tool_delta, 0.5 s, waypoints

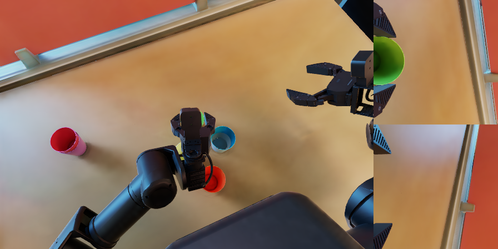R 336 627 392, -60 58 56, 68 -1 74, 108. L 17 683 288, -5 66 75, 100 0 6, 78. Camera 766, 0 93 36, 100 0 0

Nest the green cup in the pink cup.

L554338429507501494459
